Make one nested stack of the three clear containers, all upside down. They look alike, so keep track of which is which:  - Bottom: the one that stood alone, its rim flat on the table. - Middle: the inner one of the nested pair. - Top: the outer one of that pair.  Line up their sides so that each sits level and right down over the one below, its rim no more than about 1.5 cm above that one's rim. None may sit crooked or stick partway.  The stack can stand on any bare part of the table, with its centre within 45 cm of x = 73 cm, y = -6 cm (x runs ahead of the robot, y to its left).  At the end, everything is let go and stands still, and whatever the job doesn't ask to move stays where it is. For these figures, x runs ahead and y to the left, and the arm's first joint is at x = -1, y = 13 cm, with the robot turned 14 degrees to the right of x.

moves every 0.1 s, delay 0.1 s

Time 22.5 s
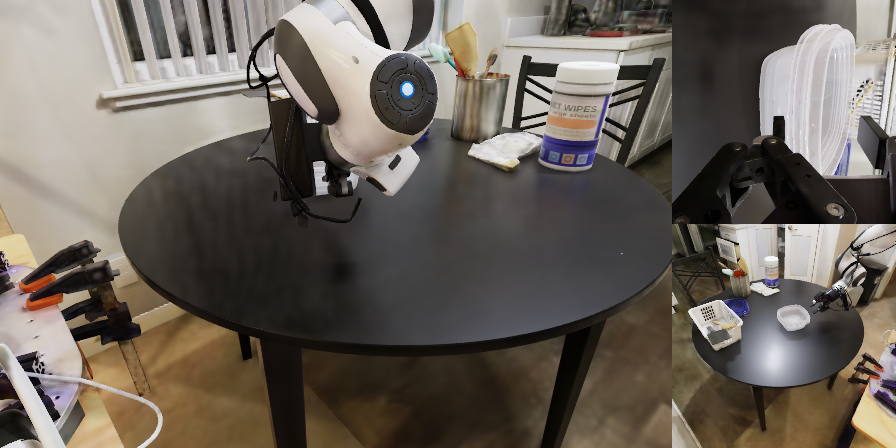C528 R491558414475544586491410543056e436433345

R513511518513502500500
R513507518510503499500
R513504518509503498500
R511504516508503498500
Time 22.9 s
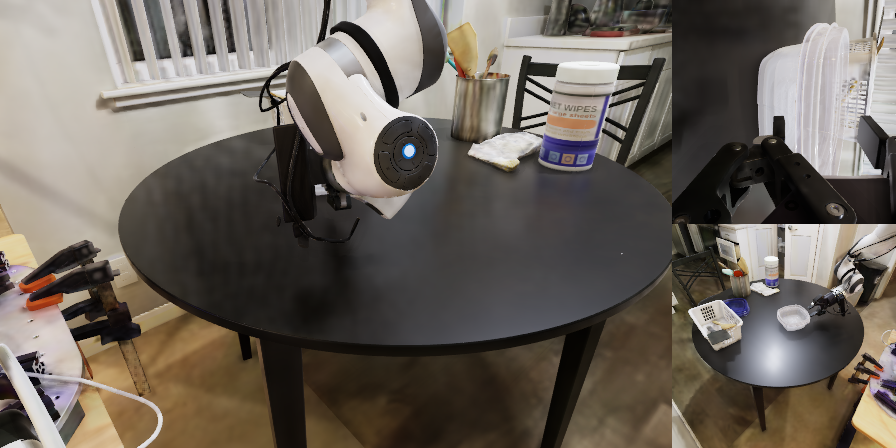C528 R491561418473535590494406534056e442439345

R511505514507503498500
R511506513507503499500
R511506512507503499500
R511506510506503499500
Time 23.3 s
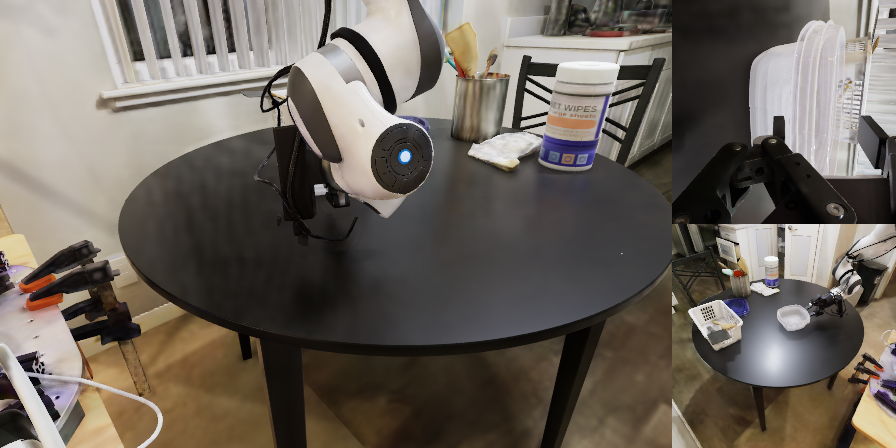C528 R491561421473532591494405532056e442440346

R512505507506503498500
R512504505505503498500
R512504505505503498500
R512504504505503498500
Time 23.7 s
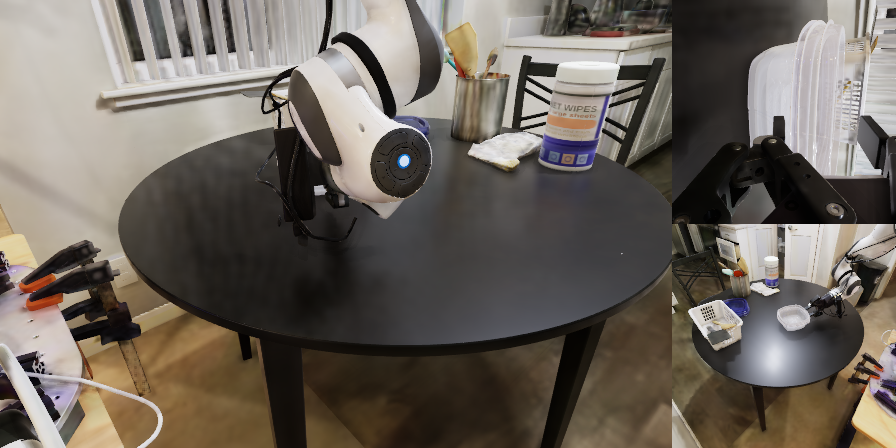C528 R490561422473531591494405531056e443441346

R512504504505503498500
R510504503504502498500
R507504502503501499500
R504502501
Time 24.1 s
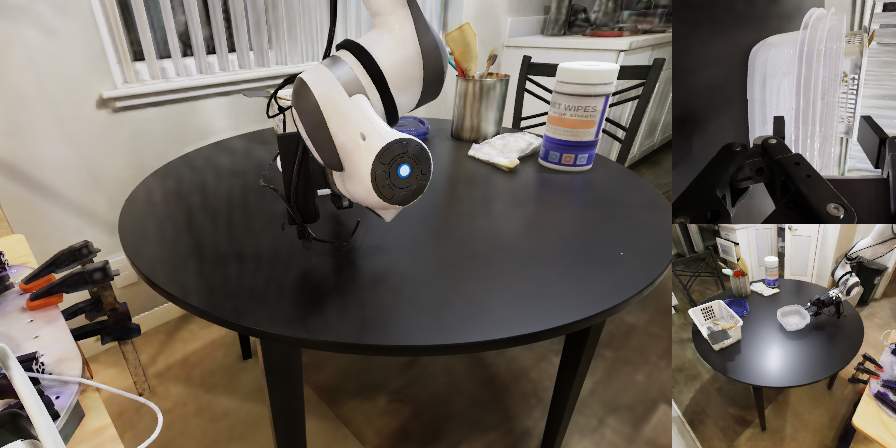C528 R493562423475529593493404528056e444443346

R502500501
hold
R499498500
R499498500
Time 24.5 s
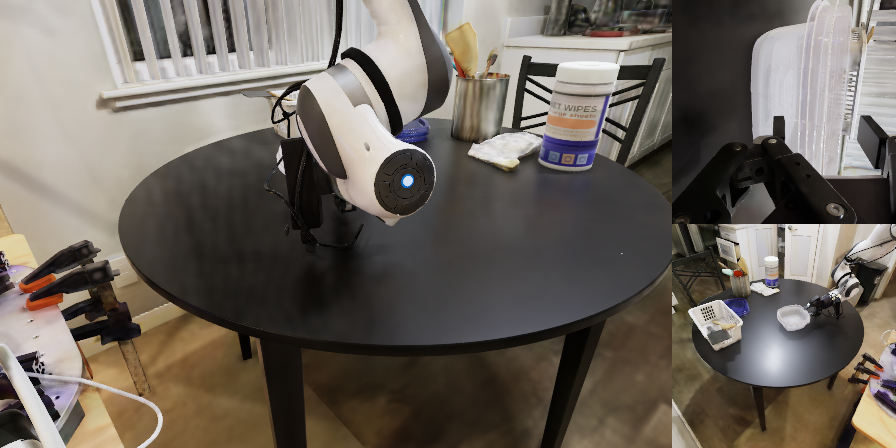C528 R494563423476527593493404527056e445444346

R498498499
R498499499
R498499499
R498499499
R498499499
R498499499
R498499499
R498499499
R498499499
R498499499
R498499499
R499499499
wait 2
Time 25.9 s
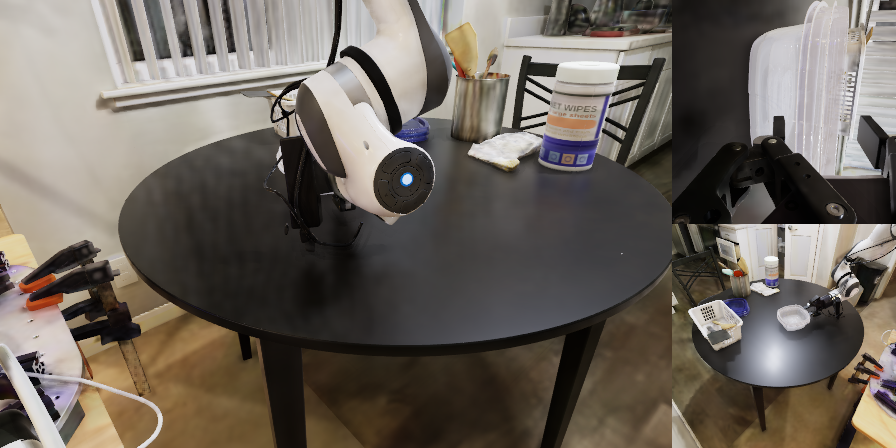C528 R494562423476527593493404526056e445444346

R500500500500500500460
R500501500500500500460
R500501500500500500460
R500501500500500500460
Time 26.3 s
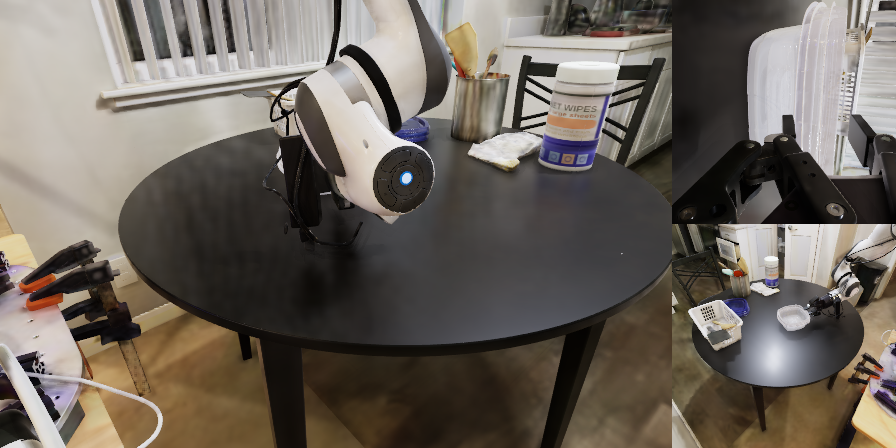C528 R493562423476527593493404526039e445444346

R500501500500500500466
R500501500500500500475
R500501500500500500476
R500501500500500500477
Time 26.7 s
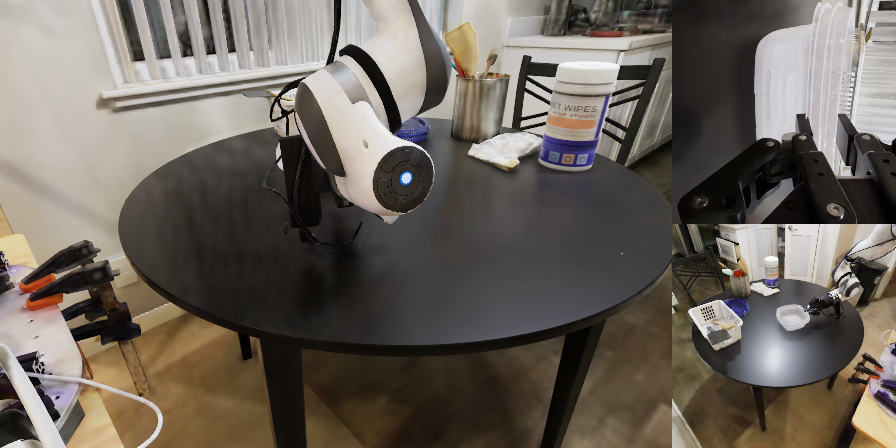C528 R493562423476527593493404526023e445444345

R500501500500500500477
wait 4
R500486498503499501490
R500471496506497502490
R499462495508492503490
R498458493509487504490
R498462492509483504490
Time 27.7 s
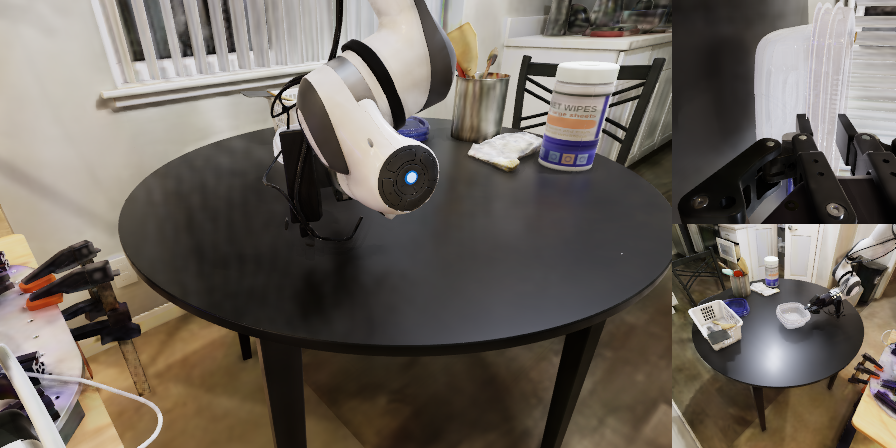C528 R493557423472522593494403521022e445443344

R499467493508480504490
R499473494508479504490
R499479495508478505490
R501489497501485514490
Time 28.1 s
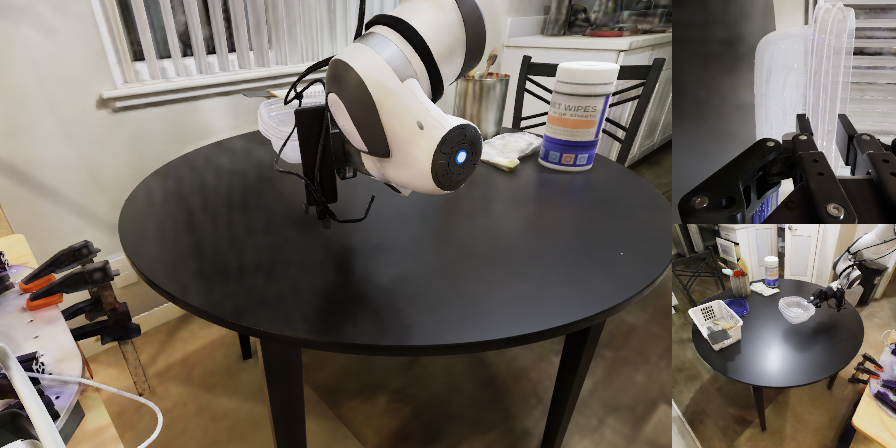C528 R491545421456514589493401513022e446444342

R503498498492492523490
R504502499481498537490
R503502499473501548490
R503501498466503557490
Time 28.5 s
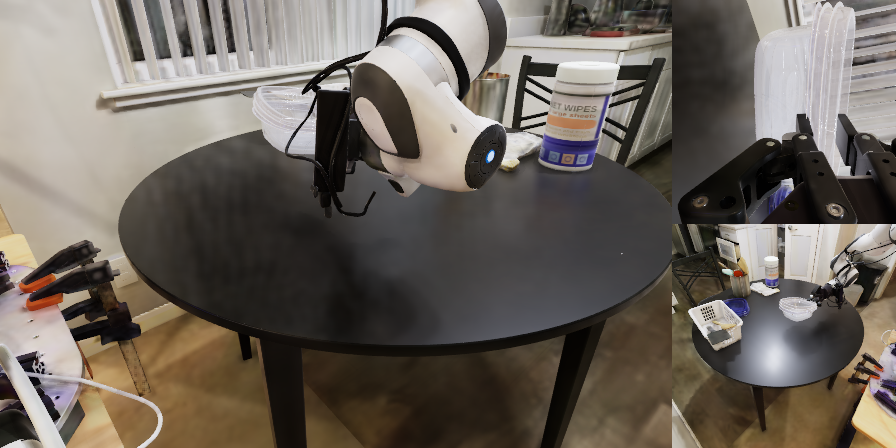C528 R491544420448510585517404522022e448448342

R502501498462503562490
R502501499461503563490
R501501501470501547490
R501502502469502549490
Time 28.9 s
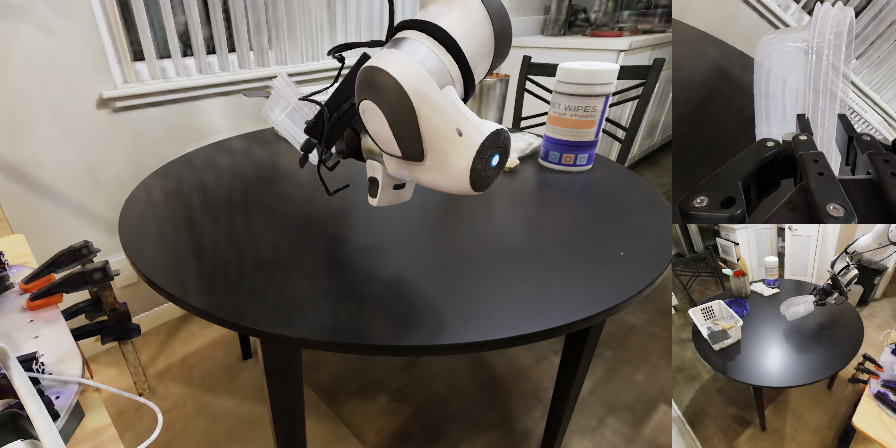C528 R491543419447509585566442547022e449449343

R501502502466503554490
R501502502463504560490
R502501502472503546490
R504500503470504548490
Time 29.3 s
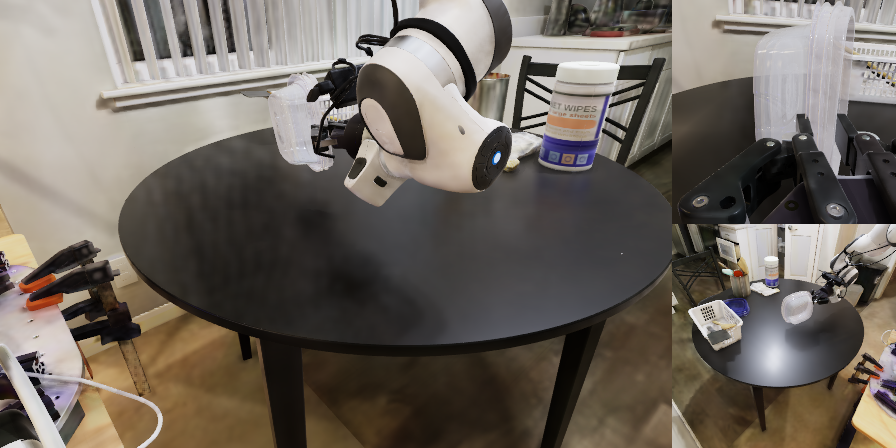C528 R490544419446510584584500554022e449449344

R504500504467505554490
R505499504463506560490
R505499505472504547490
R505499505470504549490
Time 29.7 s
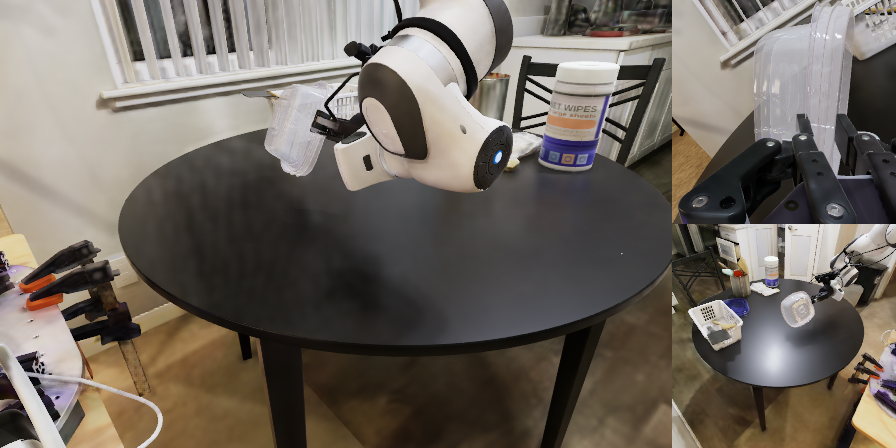C528 R490544419446510584572557540022e448449345

R505500505469505552490
R505500505466506557490
R505500505470505550490
R504500505474504543490
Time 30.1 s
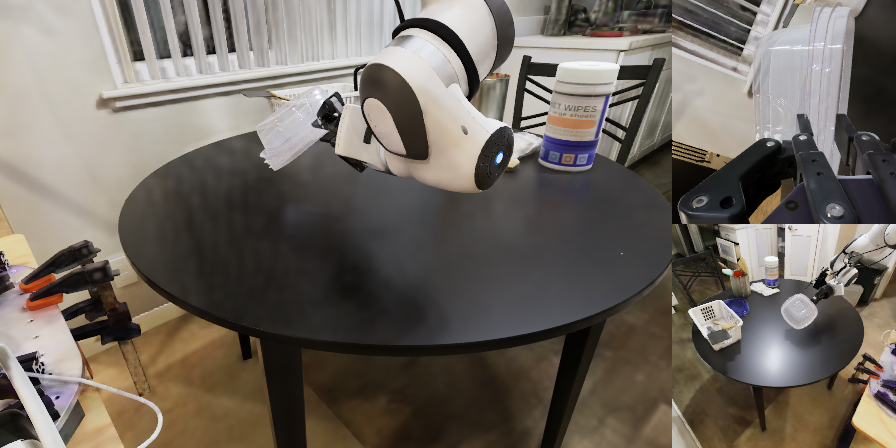C528 R490544419446510583534593511022e448449346

R504499505484502528490
R505499505492501516490
R505498505497500508490
R505499504500500505490
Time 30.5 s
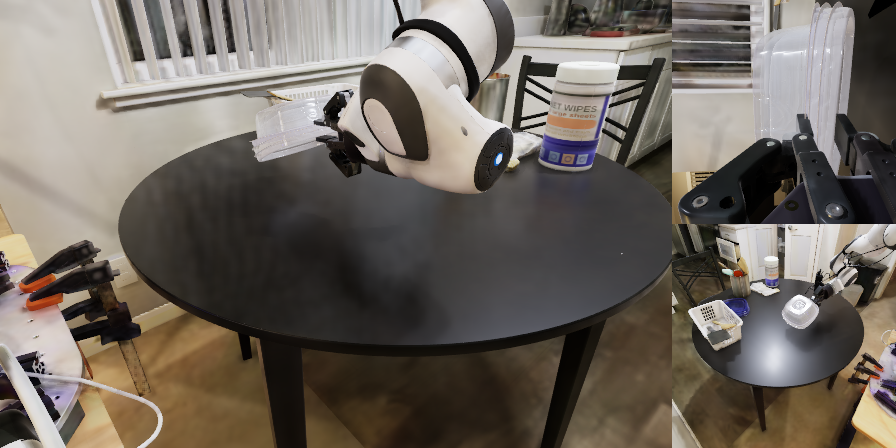C528 R490544419446510583508599493022e448450347

R505499505501500503490
R505499505
R504500504
R503500503
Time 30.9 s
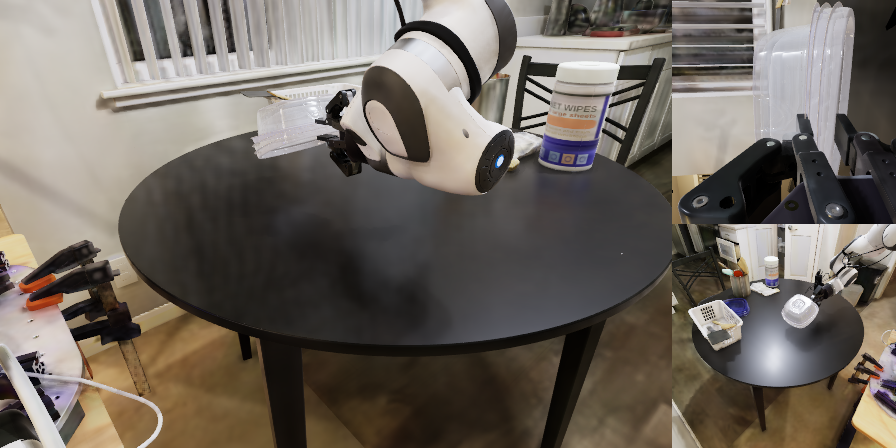C528 R490544419446509583505600493022e449450347

R502500502
hold
hold
hold
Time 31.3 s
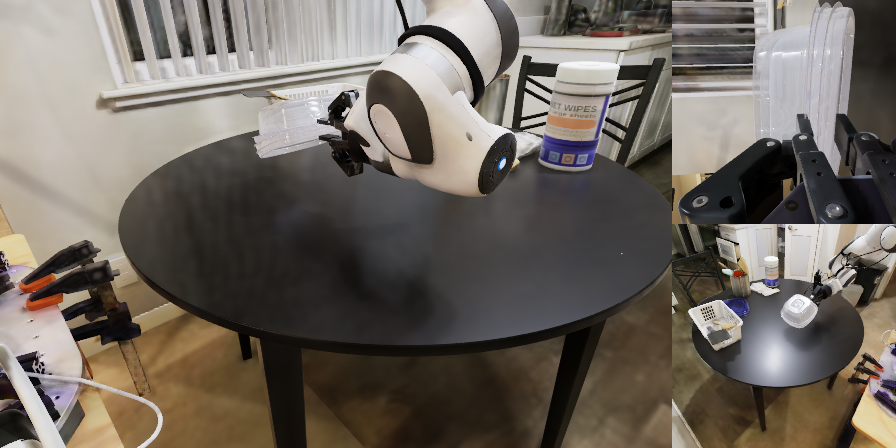C528 R491544420445508583505600493022e449452348

hold
R500514498499500500490
R500529497
R501535497498500499490
R502541497495500496490
R504541497493500493490
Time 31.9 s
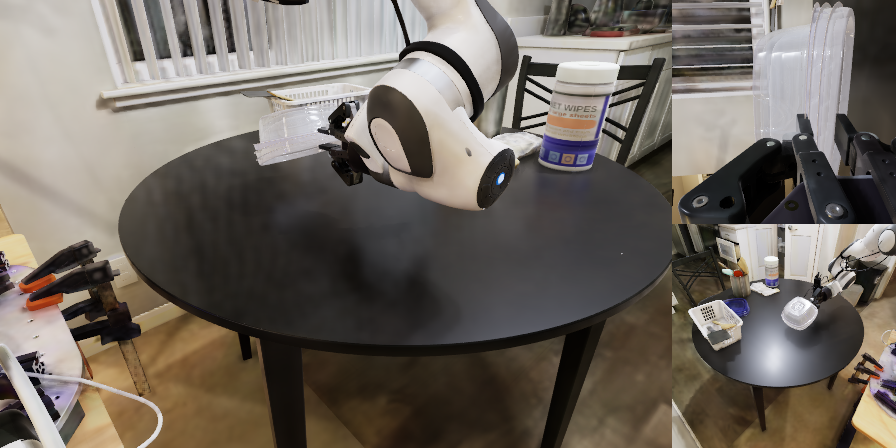C528 R491549419445508583503600492022e450455348

R504535497492500492490
R504530496490499490490
R503526495488498489490
R502525494487498488490
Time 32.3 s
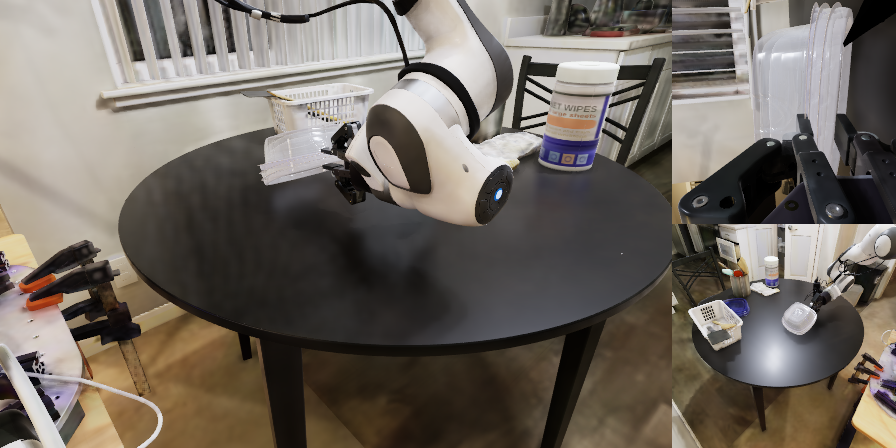C528 R492557419447515583506599486022e451458350

R500524494488498489490
R497522493488497489490
R495521492487497490490
R495520490487497490490
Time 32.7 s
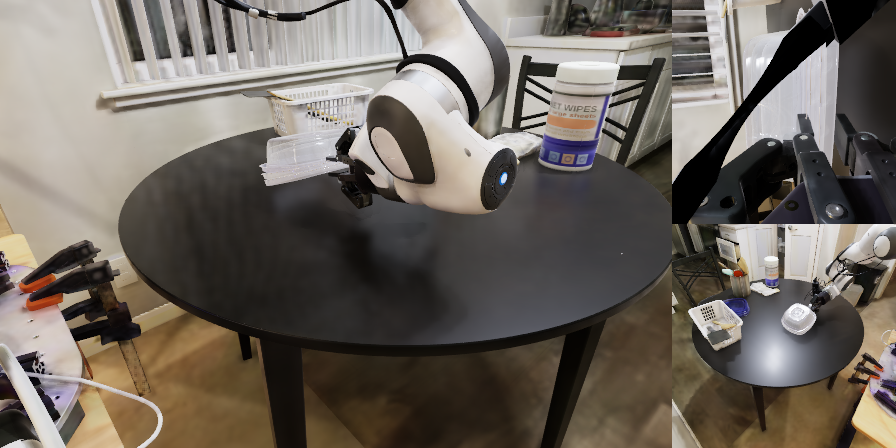C528 R495561419448524582511597479021e450457352

R494519490487498490490
R493517489487498490490
R492514490489498492490
R491511490491498494490
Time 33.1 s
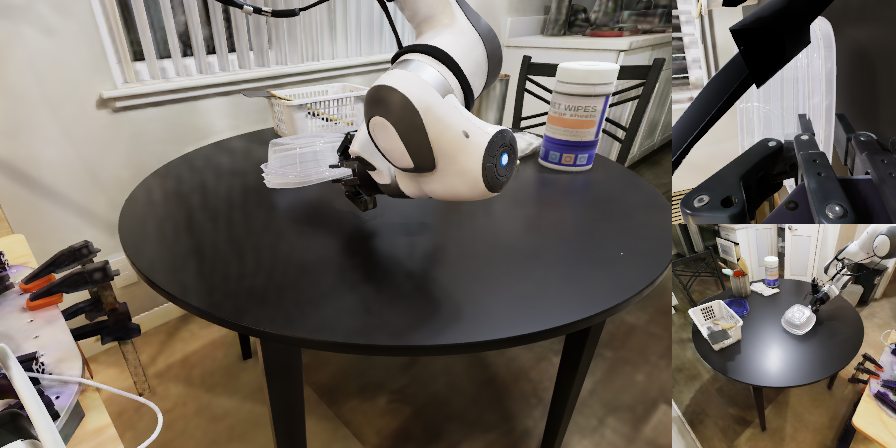C528 R496564419449533580517595472020e449456354

R491510490493498495490
R491510490494498495490
R491510490494498496490
R491510490494498496490
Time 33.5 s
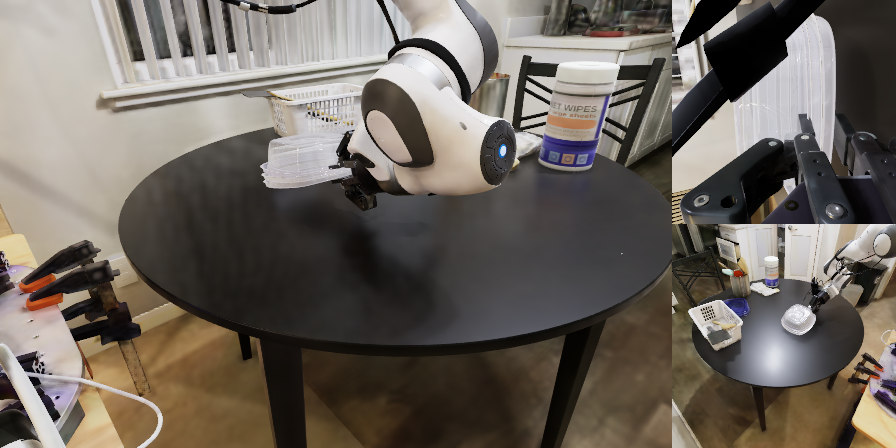C528 R495565419450535579518594470020e448454355

R492508491495498496490
R494506494497499496490
R497503497499499497490
hold
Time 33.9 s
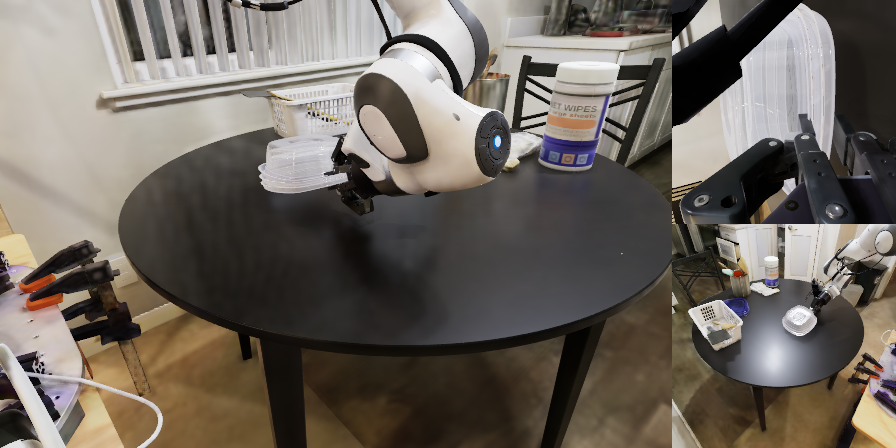C528 R493567416449540576522591466020e447452355

hold
R502498502
R502498502
R502498502
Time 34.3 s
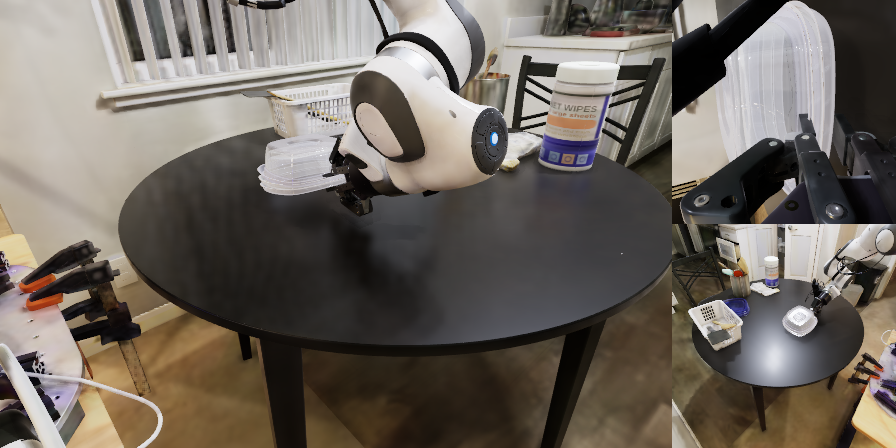C528 R493567416449541576523591466019e447452355

R502498502
R502498502
R502498502
R503498501
R503498501
R503498500
R503498500
R502499501
hold
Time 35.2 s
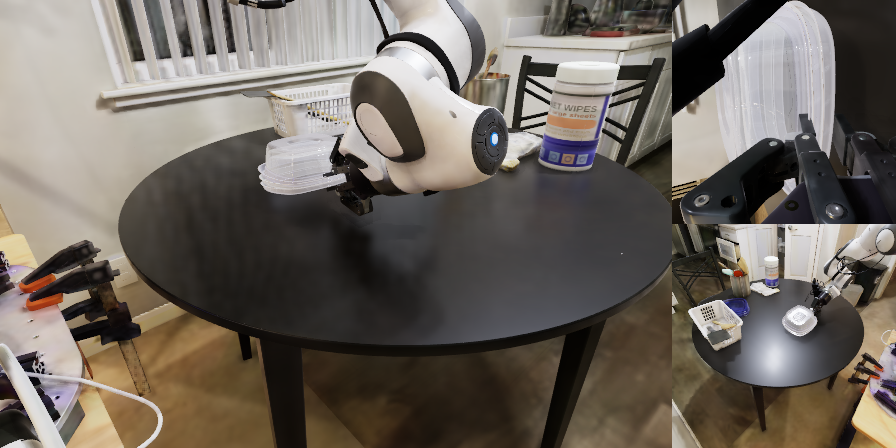C528 R493567416450541576523591466019e447452355

hold
R500500501500500501532
R500500500500500501532
R500500500500500501532
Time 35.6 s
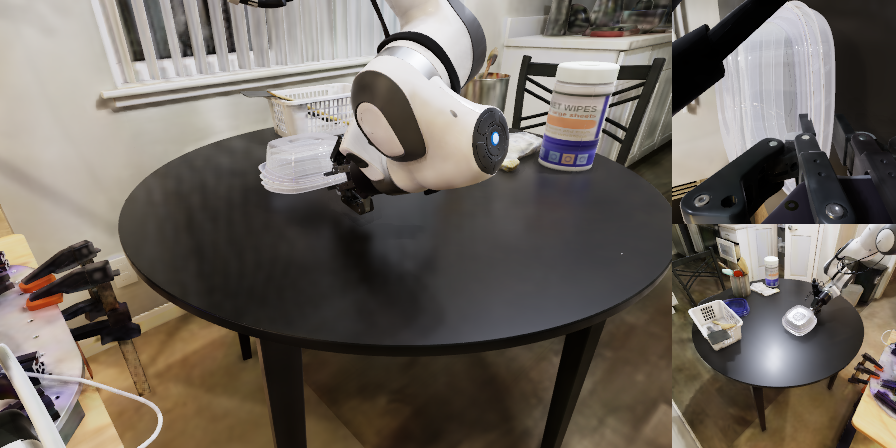C528 R493567416450541576523591466023e447452354

R500501500500500501524
R500501500500500501514
R500501500500500501505
hold
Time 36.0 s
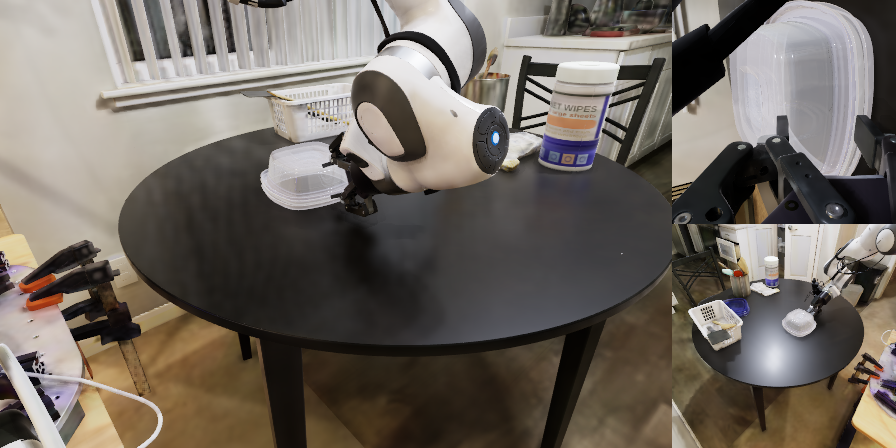C528 R493567416450541576523591466052e447452354

hold
hold
hold
hold
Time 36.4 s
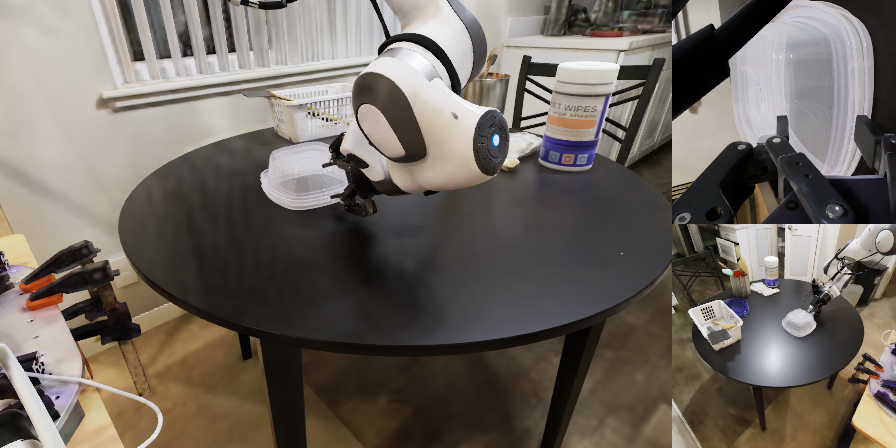C528 R493567416449540576522591466052e447452354

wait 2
R505497492497500498500
R510494485494500496500
R511487481490498492500
R510479480487496488500
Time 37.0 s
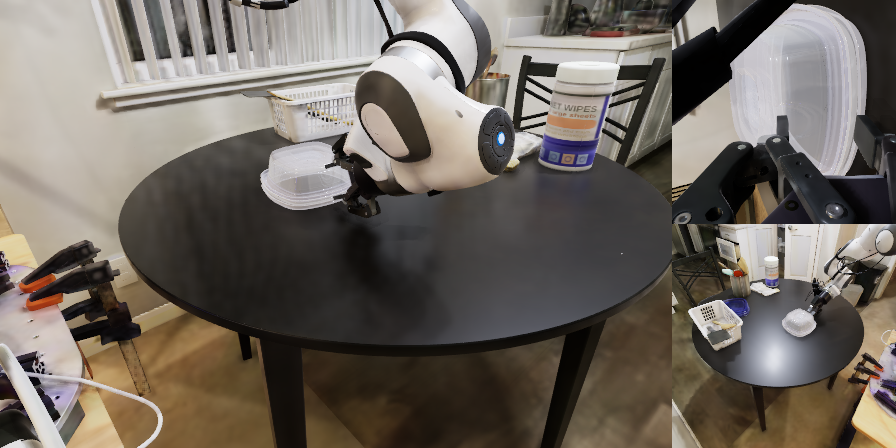C528 R495567414450542576523591465052e447451354

R505469486484493484500
R501462492481491481500
R493462499480489479500
R488464503480489478500
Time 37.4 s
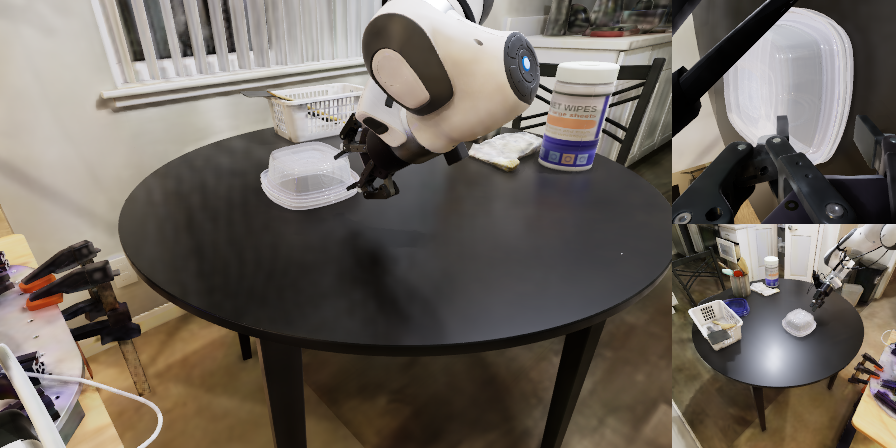C528 R500560410451557566537582456052e442444355

R482472508481489477500
R478479511482489478500
R475485512482489478500
R475488513483489478500
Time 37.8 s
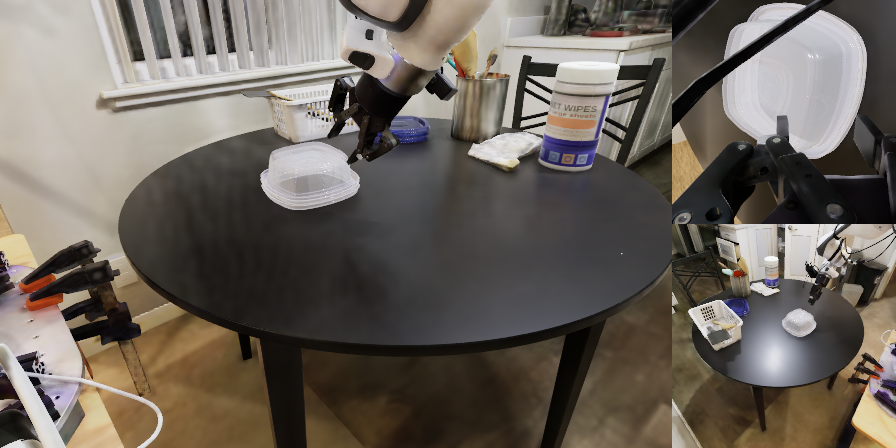C528 R498552415458577549557564449052e430433360

R476491513483488478500
R477493514483488478500
R478496514484488478500
R478498515484489478500
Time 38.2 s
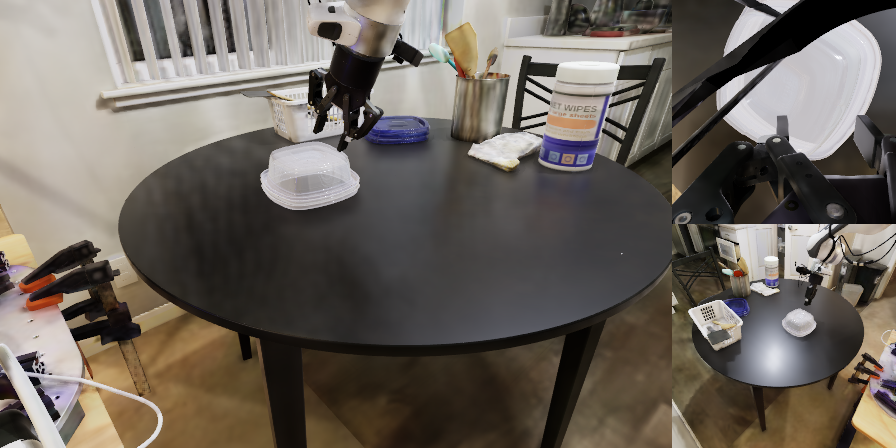C528 R493550421469591529574542448052e419427364

R480500514485489479500
R482499511487490481500
R485498509490491483500
R490496503494494488500
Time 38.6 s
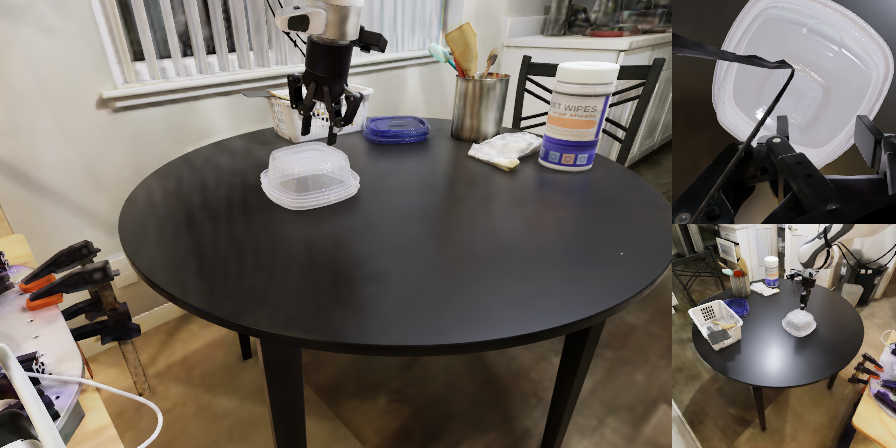C528 R488552428484598511585519452052e411425368

R492495501495495490500
R494495500496495490500
R494494501496495490500
R491495504496495490500
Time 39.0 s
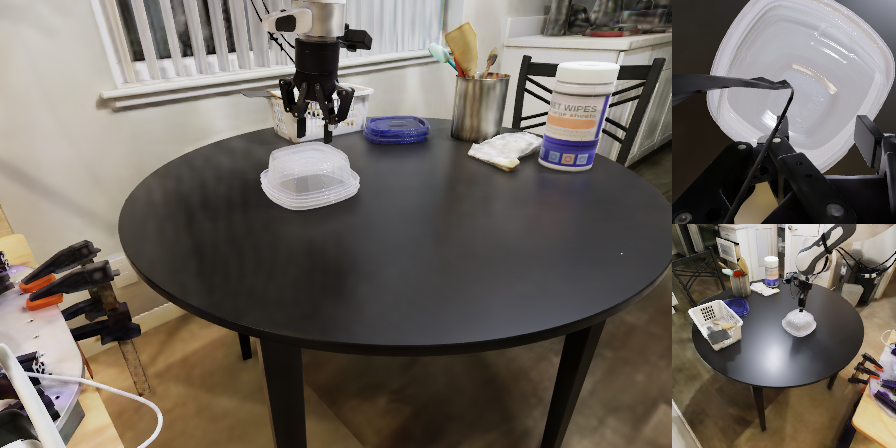C528 R486552429492600504589509455052e408425370

R490495505496495490500
R490495505497495491500
R492495503498496493500
R495494501500497495500e487494498
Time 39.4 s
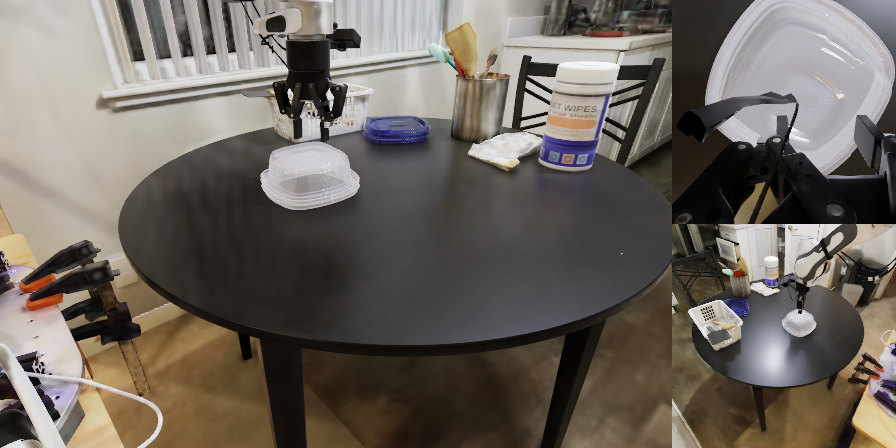C528 R485553431498600499591501458052e405425371

R497494499501497496500
R498494498501498496500
R496496499502498497500
R496497500502498497500
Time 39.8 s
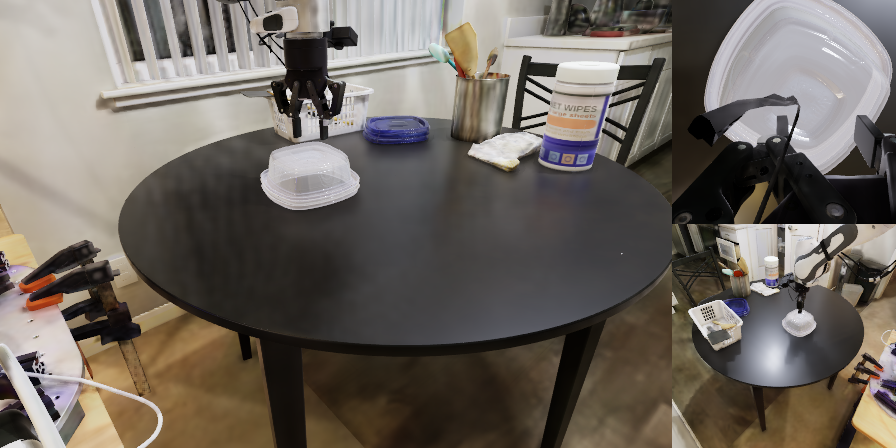C528 R485552431500600497591499458052e404424372

R495497500502498498500
R495496500
R497495499
R499496499
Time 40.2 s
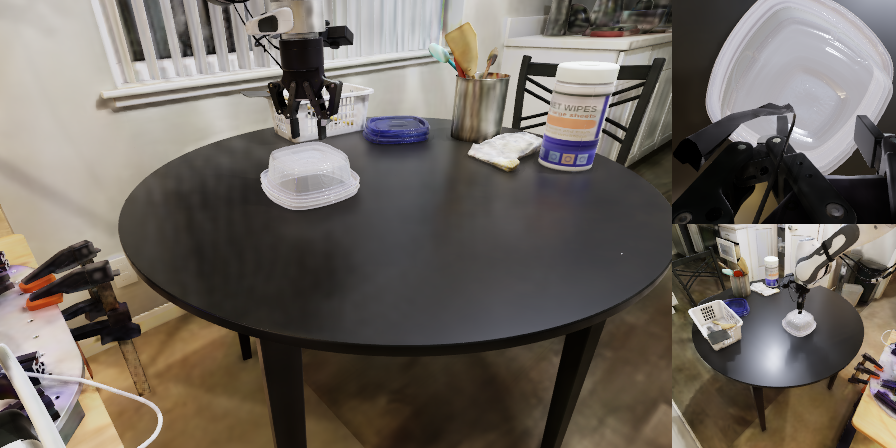C528 R484552432502600498591498459052e403424371

R501498499
hold
R501502500
R501502501
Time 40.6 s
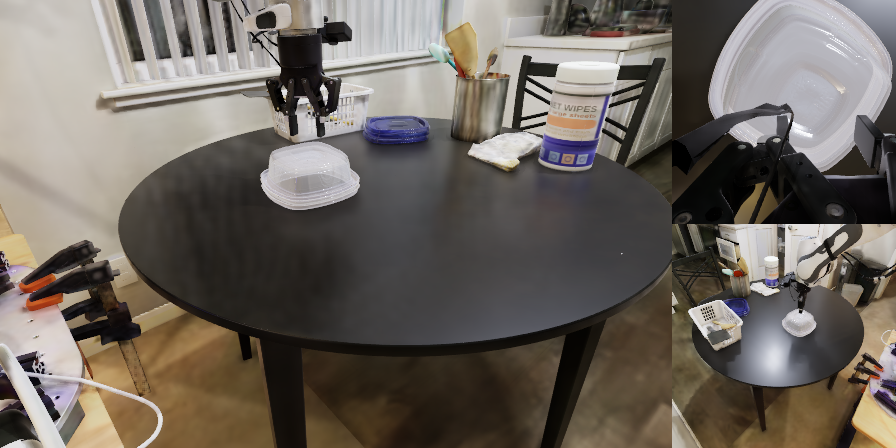C528 R483551431502600499591498460052e402423370

R501502501
R501502501
R501502501
R501502501
R501502501
R501502501
R501502501
R501502501
R501501501
R501501502
R501500502
R501500502
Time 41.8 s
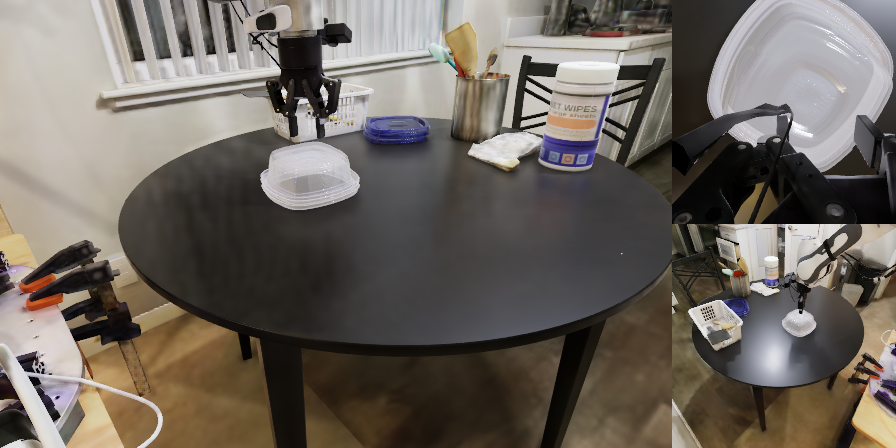C528 R483551431502600499592498460052e402423370

R501500502
R500509503500500500520
R499519505500500500520
R498527505500500500518
R498532505500500500508
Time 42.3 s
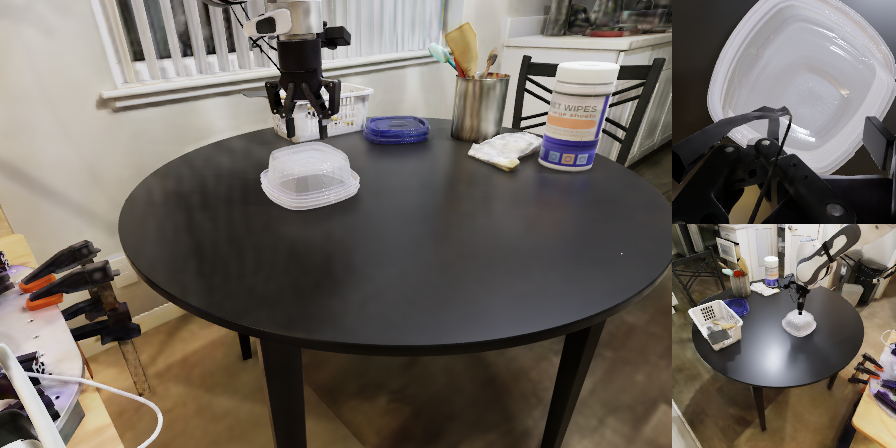C528 R483553432503600498592497461068e402424372

R499525503
R500521502
R501517502e501510512
R502516502e501510512
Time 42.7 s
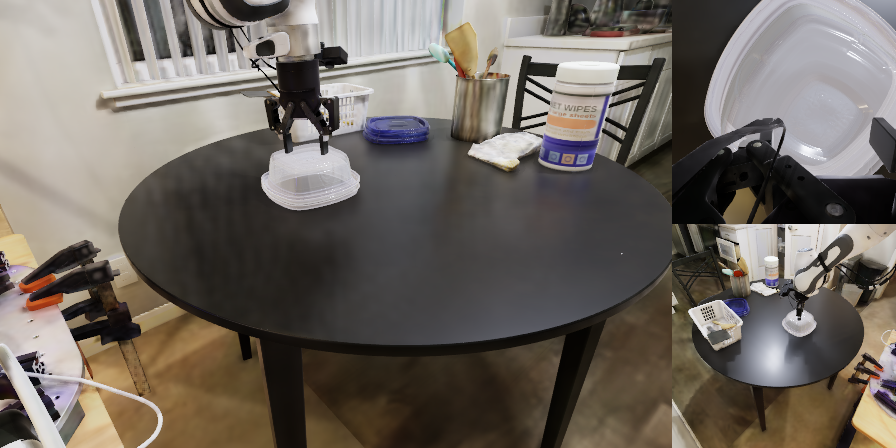C528 R482561432503600497592496461072e403427375

R502516501
R502518500
R501521499
R501524499
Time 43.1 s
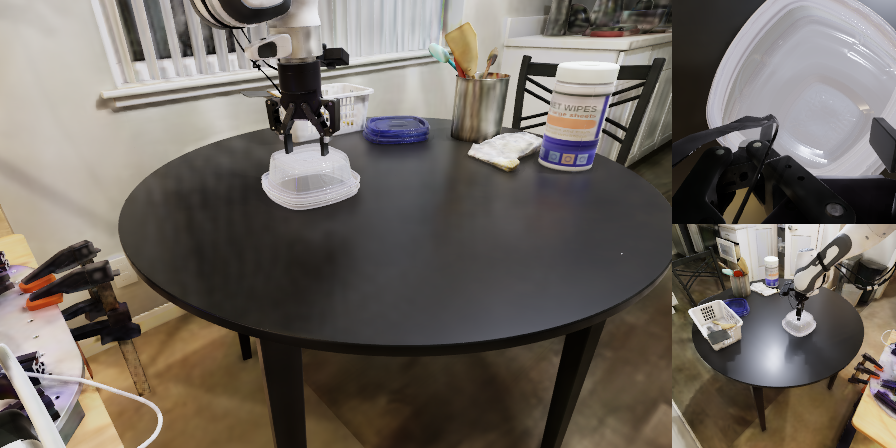C528 R482561433502600499592498461072e404427376

R501526499
R501529499
R502530499
R502529499
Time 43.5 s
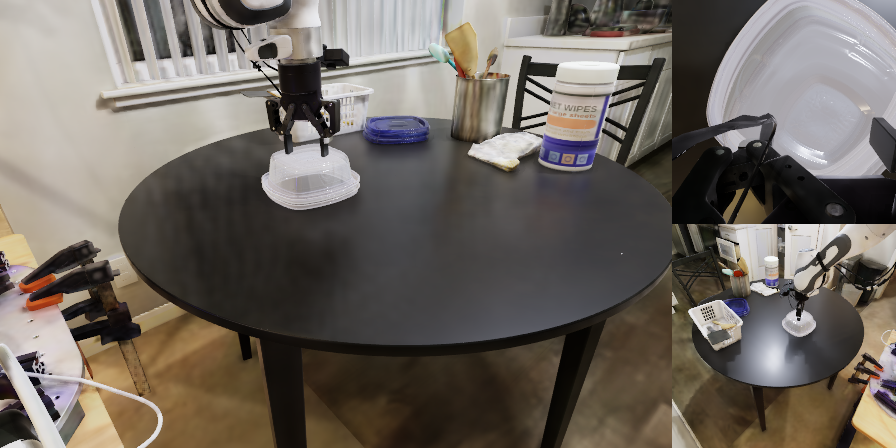C528 R482561433502600500592498461072e404427376

R502529499
R502529499
R502529499
R502529499
R502529499
R502529499
R502529499
R502505499
R502482499
R501458498
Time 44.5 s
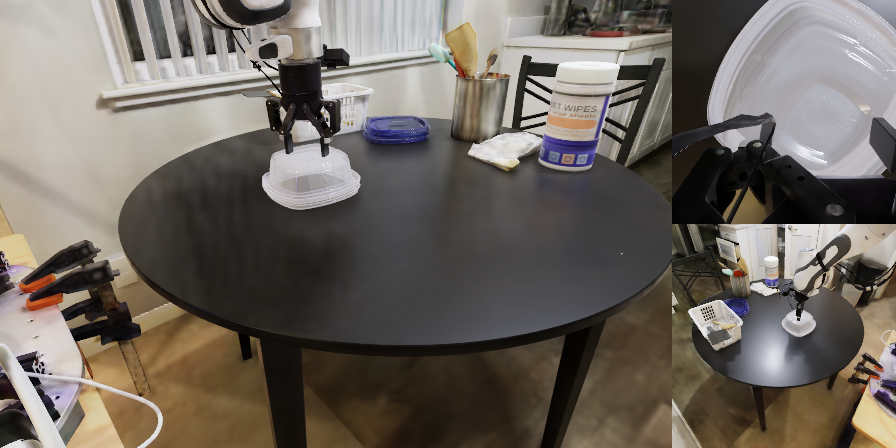C528 R483561433502600500592498462072e403427376

R499437496
R495419495499502501500
R492410494499503502500
R489432492500503503500
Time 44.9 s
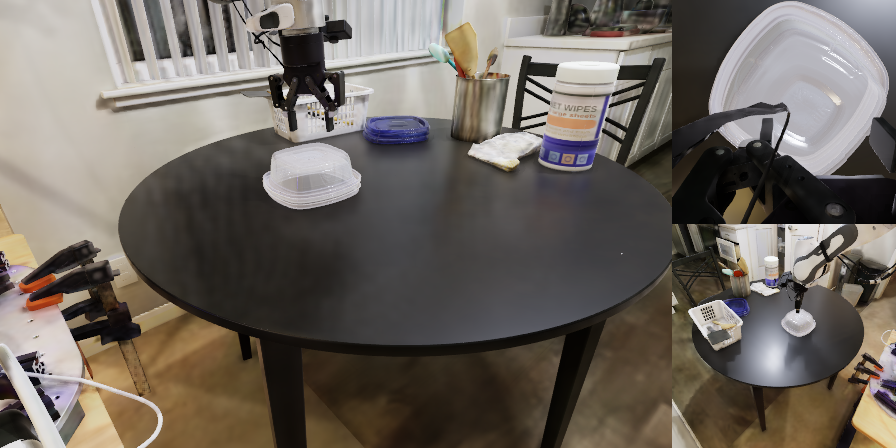C528 R485547435505600499592495462072e401424372

R489458491499503503500
R489483490498502503500
R491497490497502502500
R492501490497502502500
